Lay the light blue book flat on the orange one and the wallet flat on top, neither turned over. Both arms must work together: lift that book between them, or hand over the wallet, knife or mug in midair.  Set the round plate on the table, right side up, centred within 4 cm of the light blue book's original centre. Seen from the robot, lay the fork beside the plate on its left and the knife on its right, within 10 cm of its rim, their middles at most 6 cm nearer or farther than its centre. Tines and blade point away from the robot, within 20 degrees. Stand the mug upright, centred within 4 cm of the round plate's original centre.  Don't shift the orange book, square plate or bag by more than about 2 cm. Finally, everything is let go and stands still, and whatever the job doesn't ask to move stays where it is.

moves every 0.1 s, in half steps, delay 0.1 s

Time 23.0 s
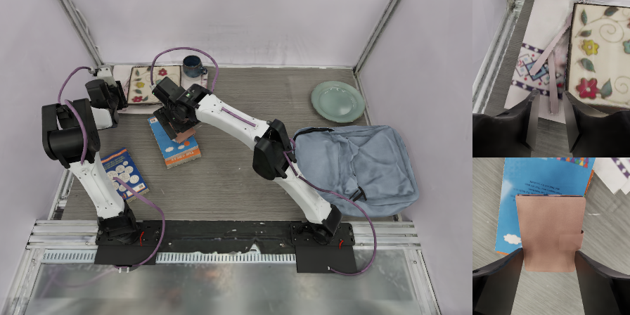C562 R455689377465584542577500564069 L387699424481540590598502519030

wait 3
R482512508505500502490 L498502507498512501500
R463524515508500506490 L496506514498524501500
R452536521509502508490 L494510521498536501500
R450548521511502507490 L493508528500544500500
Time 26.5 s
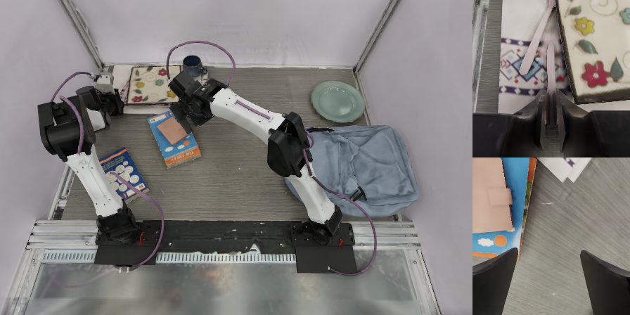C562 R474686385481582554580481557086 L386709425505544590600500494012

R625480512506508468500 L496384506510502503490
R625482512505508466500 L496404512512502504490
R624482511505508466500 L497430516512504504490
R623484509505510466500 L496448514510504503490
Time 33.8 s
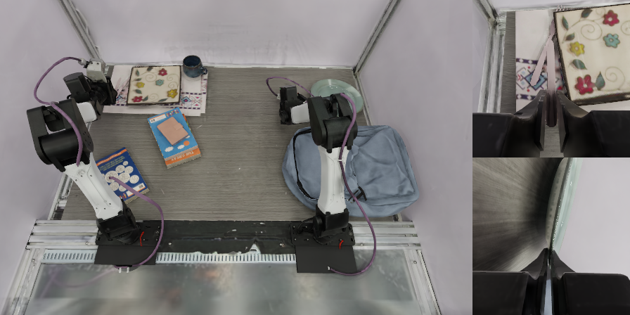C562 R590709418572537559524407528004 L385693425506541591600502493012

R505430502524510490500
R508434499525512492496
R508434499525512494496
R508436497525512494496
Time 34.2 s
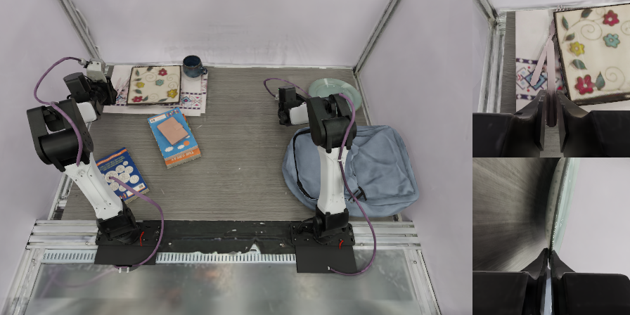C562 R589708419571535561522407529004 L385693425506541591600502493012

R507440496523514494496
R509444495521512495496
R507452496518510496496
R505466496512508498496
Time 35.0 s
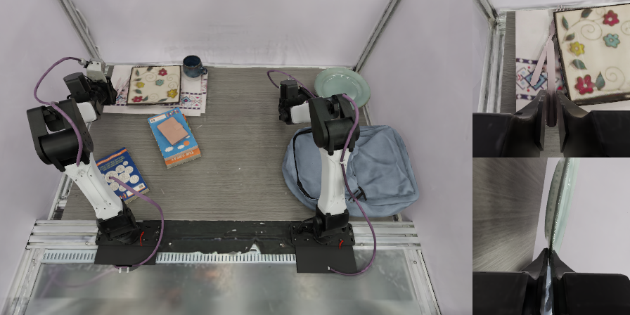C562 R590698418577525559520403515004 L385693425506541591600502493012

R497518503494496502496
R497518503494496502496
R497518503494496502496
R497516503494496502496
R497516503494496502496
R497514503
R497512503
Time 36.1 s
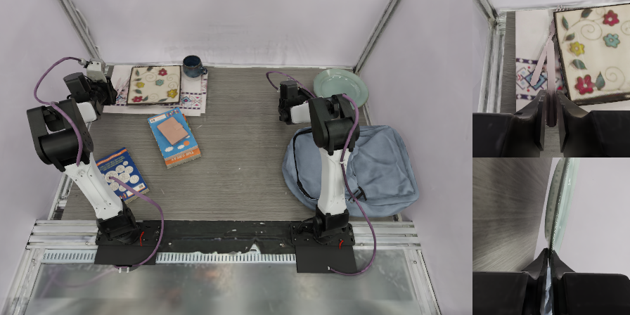C562 R590699419575527560520404518004 L385693425506541591600502493012

R500504500
hold
hold
hold
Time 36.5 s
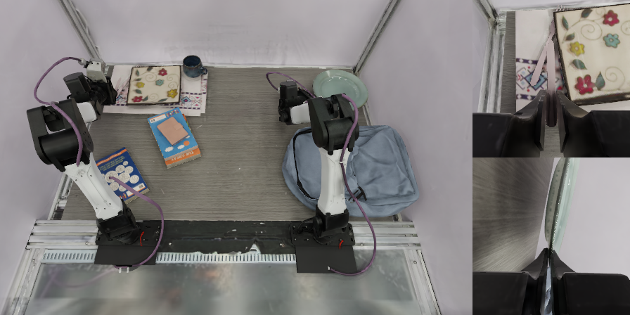C562 R590700418575527560520404518004 L385693425506541591600502493012

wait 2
R474494486502496499496
R448490471502490499496
R426486457500484500496
R416478446502482499496
R421454449509484501496
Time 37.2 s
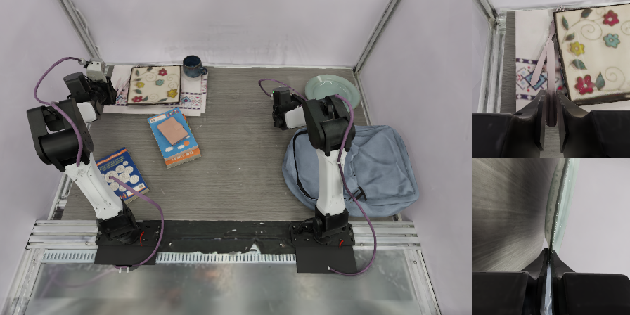C562 R582705415571530564518405525004 L385693425506541591600502493012

R428436451513486502496
R435434450516488503496
R435442446513490502496
R436454442508490499496
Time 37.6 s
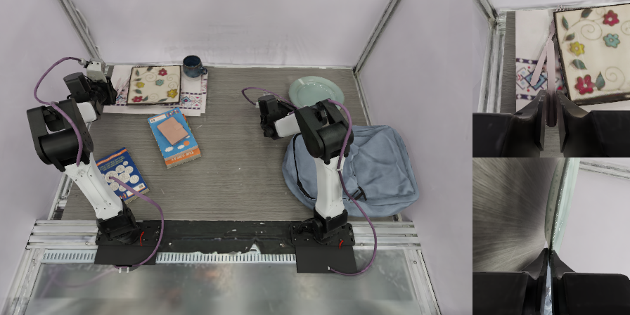C562 R567702409561530573517405526004 L385693425506541591600502493012

R439460438508490497496
R441462433506490498496
R445464432507488496496
R448464433508488497496
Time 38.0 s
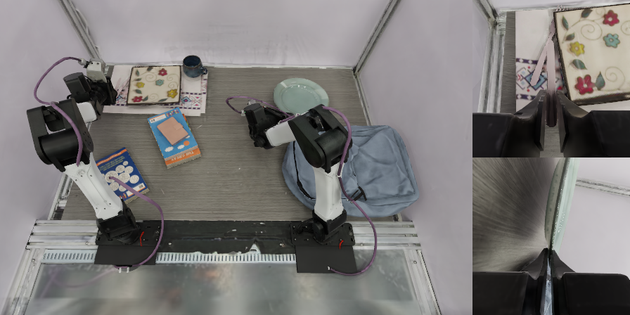C562 R554700402551531580515405527004 L385693425506541591600502493012

R450468433508486497496
R450472435508486497496
R450474435508484497496
R450478435510482499496
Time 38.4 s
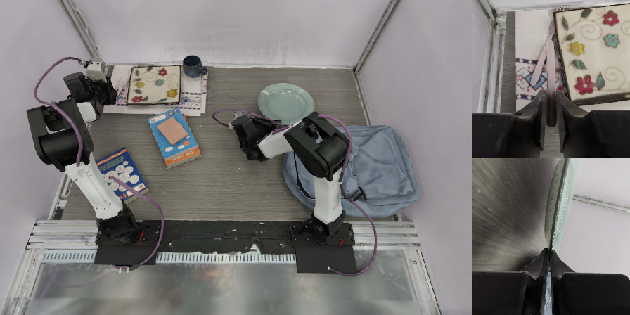C562 R541700393539532586511405530004 L385693425506541591600502493012

R451482436510480499496
R450482439511478501496
R448480442511478502496
R450482447510478503496
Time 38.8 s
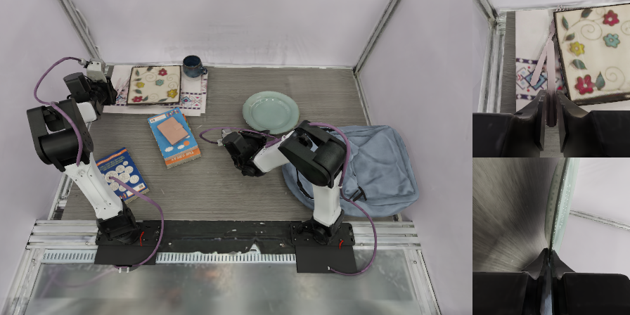C562 R531703383525532591505405532004 L385693425506541591600502493012

R452484453510478505496
R464490464506482504496
R473498471503486503496
R487508481499492504496
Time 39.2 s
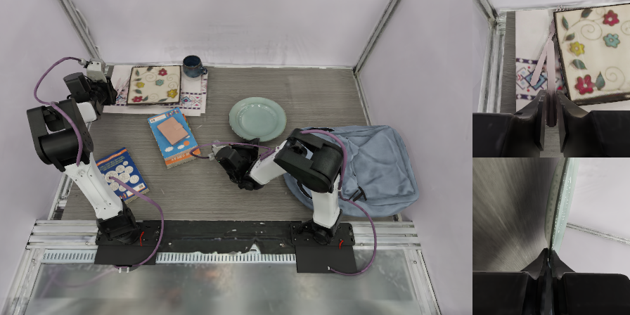C562 R522704376513532594502405532004 L385693425506541591600502493012

R493518486497494503496
R503530490492498503496 L523486488502502499490
R508542493490500501496 L549472475502506499490
R510544492487500500514 L568460464504510499490
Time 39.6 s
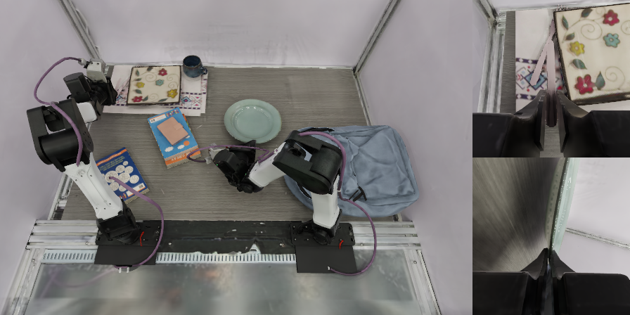C562 R519705374509533594503406533004 L385694424506542591600501493012

R513540494484500497511 L580436462508512499490
R513534494482500498524 L584422467513514500490
R511536494480500496514 L583432463512512498490
R509534484475498496511 L585454458508510497490
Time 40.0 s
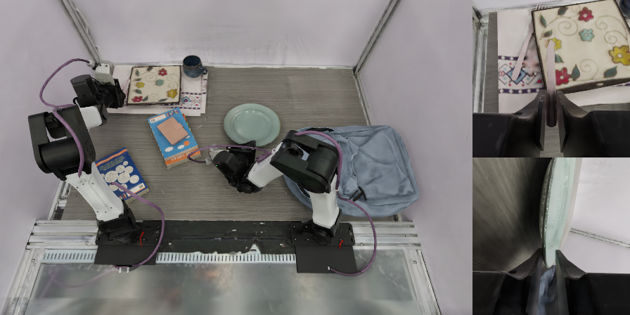C562 R518707374509535593506406535024 L396689419511540591599502487012

R509530476475496494500 L586468456505510496490
R509526453475496494500 L584472456506510498490
R506516432478496493500 L583472459508508497490
R506504430483502499500 L581472460510506499490
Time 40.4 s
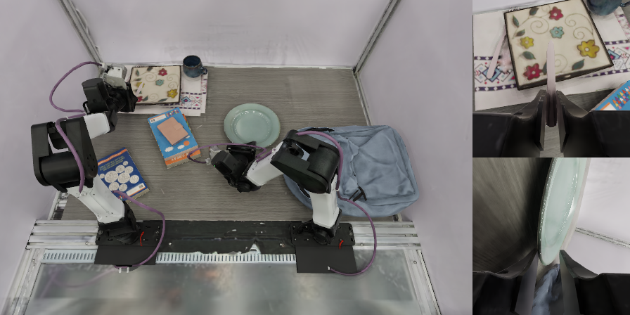C562 R519709372509540591506408540029 L410687412518540590598501480012

R510496435484508503500 L582474461510506499490
R526494464482522508500 L581472464512506498490
R539494485480534511500 L579468465512506498490
R546490499478540516500 L577468465514504497490
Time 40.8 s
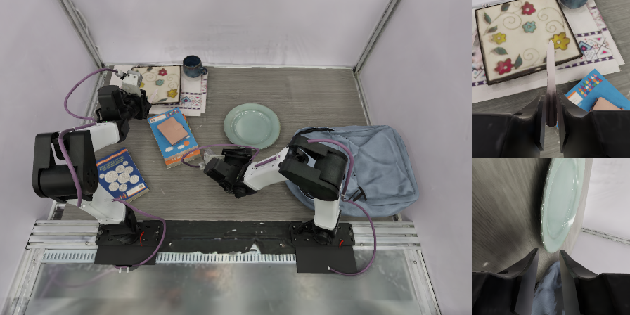C562 R514705365507543590516410541029 L424687405524540589596501474012

R553490505477544518500 L579468465514504497490
R556494504475546519500 L577472465514504497490
R553498501474544522500 L577472465513504495490
R549504496470542523500 L575474466513502495490
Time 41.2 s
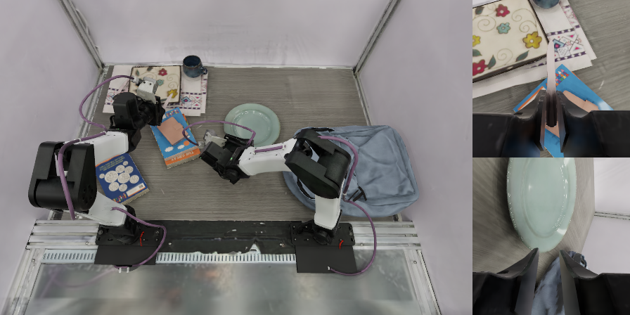C562 R514699371519546587539415536029 L437686399529538588595501468012

R548514492468542524500 L574472464513502495490
R547522490465542522500 L575472466513502495490
R545530489465542522500 L575472466513502494490
R544542487463542521500 L573474467511502494490
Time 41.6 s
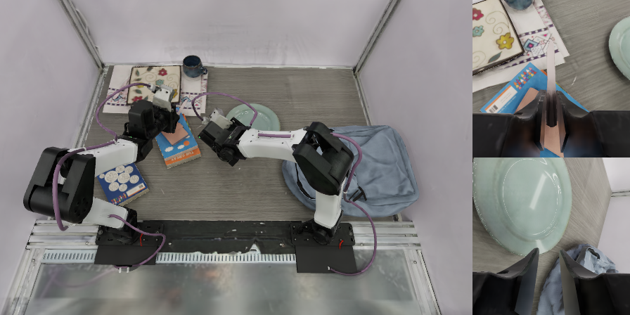C562 R515693376525552581562427528029 L451686392535536586592502462012

R545552485462540519500 L572474465511500494490
R545556483461540522506 L572476465511500494490
R540554482462542524506 L572476465513500494490
R536552481462542526507 L571480467512500492490
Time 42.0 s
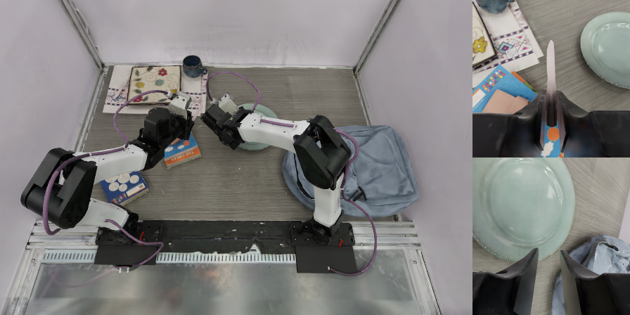C562 R517692381530561573578440517033 L465686386540535585590503456012

R533552480462542526500 L569482468510498492490
R535554478460542526500 L570490470510498492490
R534552476460542526500 L570500470506498494490
R532552476461542528500 L571506472506496494490
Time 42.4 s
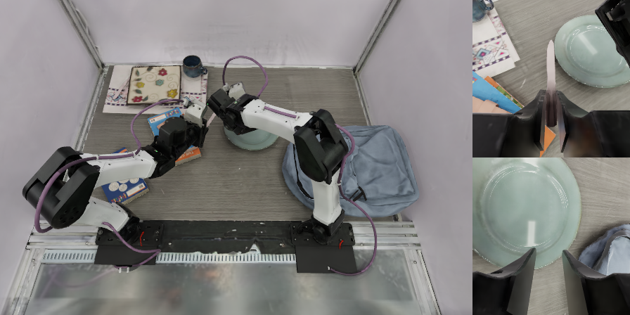C562 R518692386532570564590456503037 L477685379545532584588504452012

R529550473461542528500 L571506472506496494490
R526550472460542531506 L574500475509496490490
R524550473460542531506 L577496478509494489490
R524550471460542531507 L579490484511494488490
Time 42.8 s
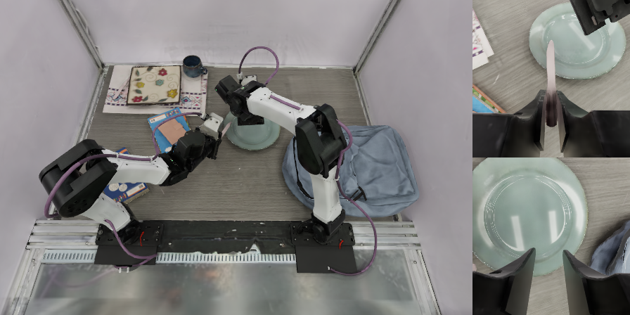C562 R520693391530578555595473486040 L489692371547535581586506449012

R523548469460542531500 L583482489512494485490
R521548468458542533500 L581476502511494483490
R519546468459540535500 L577476510511494483490
R517546469459542535500 L571476522509494484490
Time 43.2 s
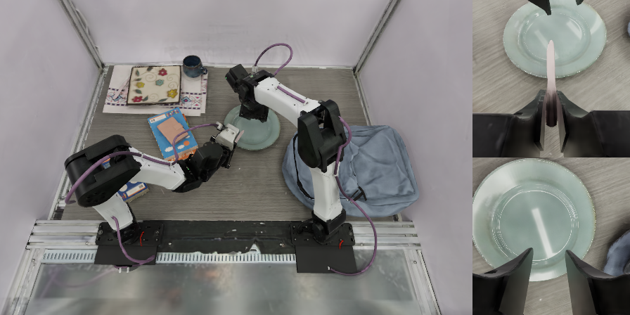C562 R521693396525585547594490468045 L500696367548534581584507447012

R514544468459542535500 L567476528509494484490
R509544459462530526500 L560476539507494485490
R506542449463518517500 L552474541507496485490
R503540442465508508500 L545474540506496487490
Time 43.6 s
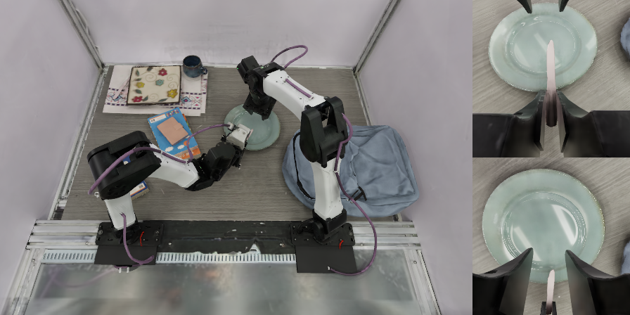C562 R523693401518590540588503452045 L508698370548532582585507448012

R505540441467502503500 L536472538506496487490
R506538443468500500500 L531474534505498490490
R507538445468500500500 L524474534505498490490
R510536448470500500500 L522476533505498490490
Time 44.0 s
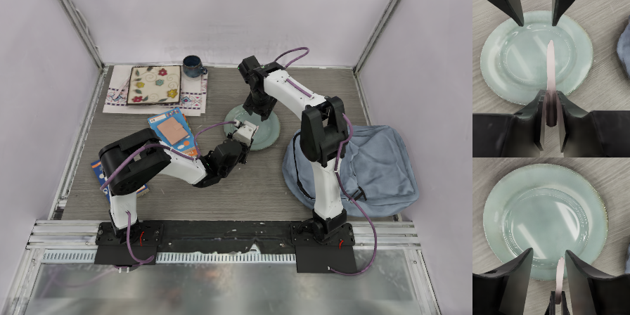C562 R523694399516591537587505450045 L512698373548531582585506448012

R510530456474500498500 L523478530504498492490
R512518466482500498500 L524478528504500492490
R511508477489500498500 L524478528504500492490
R511504488 L518480521504500492490
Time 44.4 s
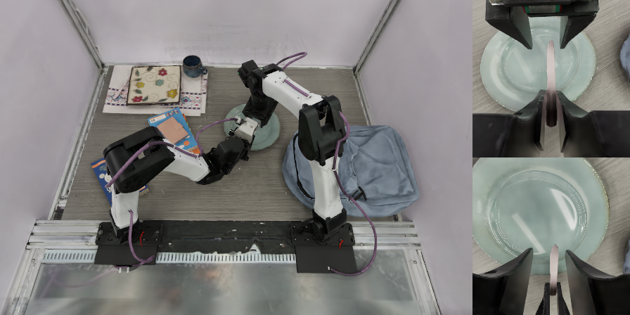C562 R522698395515595528587500450045 L514698376547530583586505449012

R507502496 L516482516502502493490
R504500501 L515482512502502495490
L515480512502502495490
L513480513504502494490
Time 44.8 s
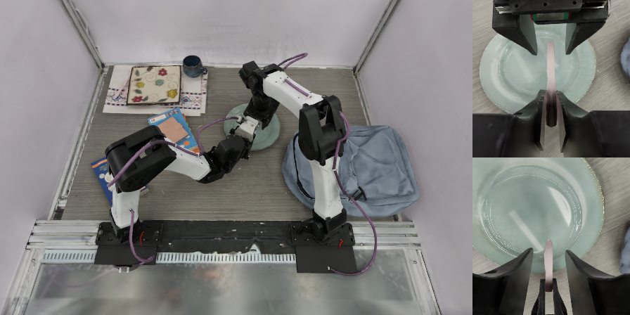C562 R523698393516595525586499450045 L514698377547530583586505449012

L513480513502500495490
L511484509502500495490
L508488506
R501498504 L503496501
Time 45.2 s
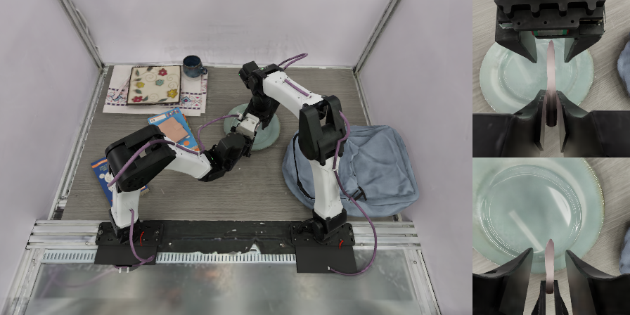C562 R523699393516595525586498450045 L516695378548527583586504449012

hold
hold
R501498502502500499491
R503498501502498499491
R503496501502498499480
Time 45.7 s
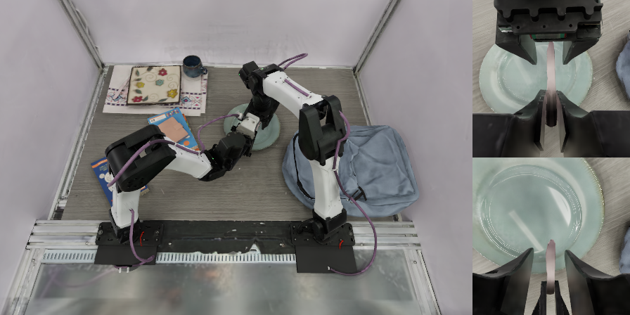C562 R524699393516595525586498450040 L516695379548527583586503449012

R503494501502496499486
R501490504504496499466
R501490504504498501475
R501490504504498501485
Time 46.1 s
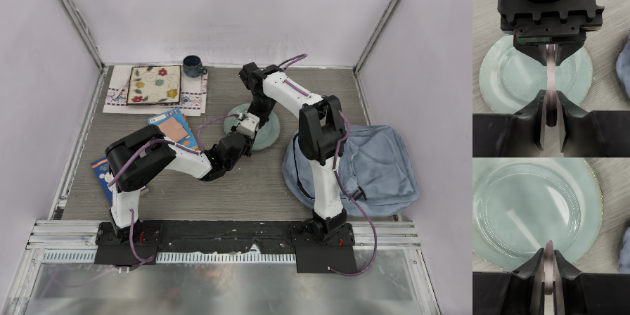C562 R524699393517596524587497450013 L516695378548527583586503449012

R501490504503498501489
R501488504504498501489
R501488504504498501489
R501490504
R501490504
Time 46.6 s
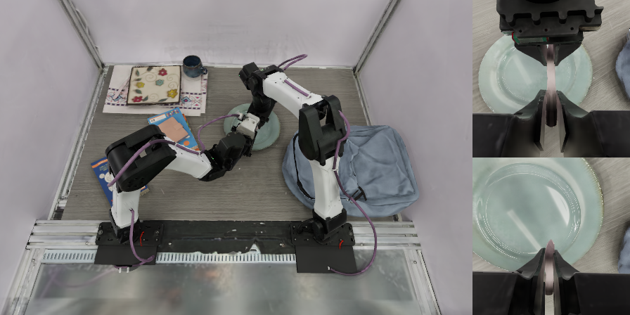C562 R524699393517596524587498451011 L516695378548527583586503449012

R501490504
R501490504
R501490502
R499492503
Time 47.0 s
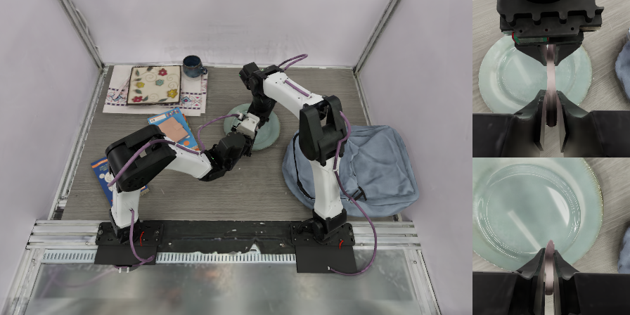C562 R524699393516595525587498451011 L516695379548527583586503449012

R499494503 L497504499
L497506499
L497506499
L497506499
L497506499499500503518
L497504499499500503518
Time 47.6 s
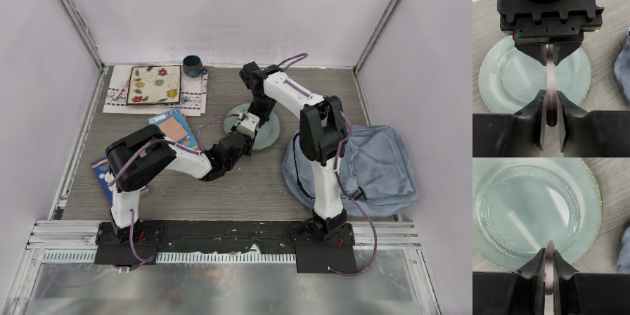C562 R524698393516595526587498451011 L516695379549526583586503449012

L488492483499500503517
L481480469
L471468457
L464450455
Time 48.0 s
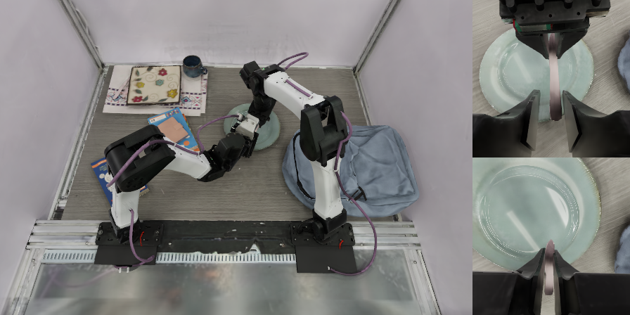C562 R524698393516595526588498453011 L514696377548529583586504449029

R522504516498492501490 L459442467502496495500
R547508533498480501490 L452448483502494495500
R567510549498470501490 L438462504501490497500
R572512558497462503490 L429474520499490498500
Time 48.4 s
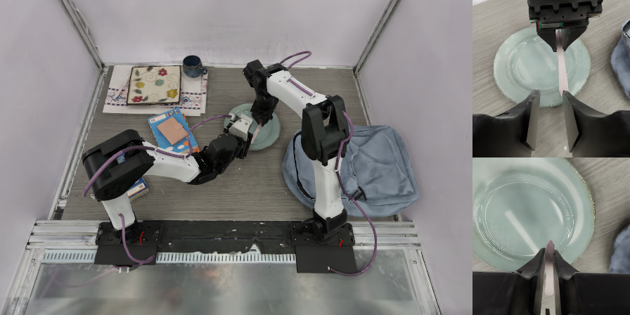C562 R529698395516595527589497455011 L510689373549527583586504449029

R566516556497456503490 L420478538499488498500
R555520555496450506490 L419476547499490498500
R552528554496448506490 L427476546501492497500
R554538553493448504490 L435476545502496499500
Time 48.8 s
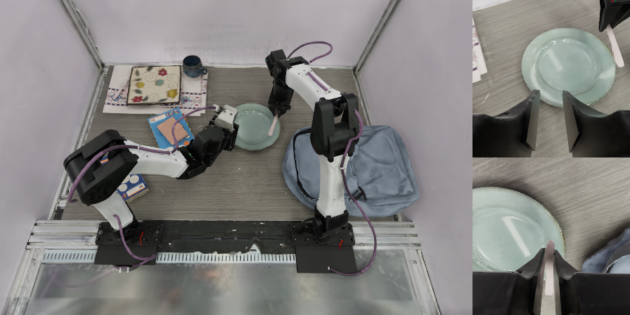C562 R542696404512594530595498468011 L497686380541528587590503457029

R553548552491450503490 L440480548502498499500
R552554552491450503490 L445484550501500502500
R533572540491458505490 L451484555501500502507
R515588526491466505490 L459480558502502499507
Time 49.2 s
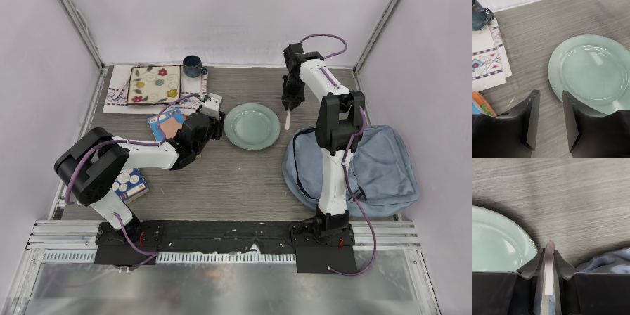C562 R554697412507595531599497487011 L485685389535529589593503463030

R496598512492476507490 L469476570504502499511
R485606505492482507490 L477472580508502497506
R482602498492488507490 L481478587506502498510
R484594497492492507490 L483488586504502499506
